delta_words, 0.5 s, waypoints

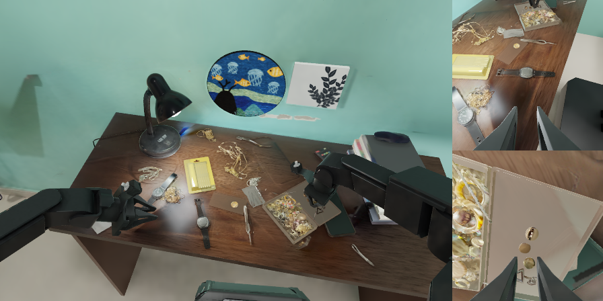R 294 787 475, 1 100 0, 68 0 74, 21. L -165 684 372, 78 58 23, 28 1 -96, 21. Camera 811, 2 76 65, 100 -3 0

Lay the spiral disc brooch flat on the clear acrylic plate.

R left 10 up 47 near 9 tipaway 1 ccw 13 tipleft 1 open 17 L away 1 cw 1 open 1
